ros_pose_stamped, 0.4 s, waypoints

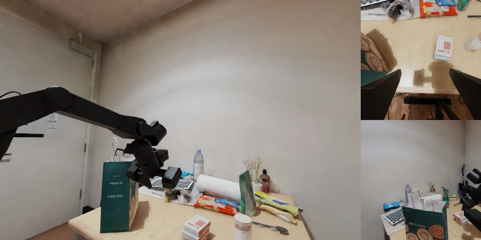R 417 -43 200, 57 -6 -82, -10 -99 0, 81. Camera -38 -298 387, 92 37 10, 37 -93 3
pose: {position: {x: 0.4171, y: -0.0432, z: 0.1997}, orientation: {x: 0.953, y: -0.048, z: 0.298, w: 0.015}}
gripper: {position: 0.0814}

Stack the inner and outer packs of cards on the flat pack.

finished: true
